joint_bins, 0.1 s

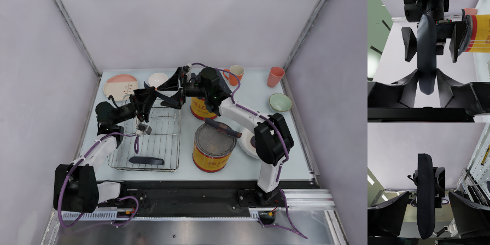R joints 35 107 83 23 -50 91, 322 108 335, 8 100 -1, -2 -1 -100, 87. L joints -5 71 37 51 65 79, 326 141 339, 33 -94 13, 12 -9 -99, 39. Camera -176 11 953, 52 2 -86, 0 -100 -2

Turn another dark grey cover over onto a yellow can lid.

128 128 128 128 128 128 255 128 128 128 128 128 128 70
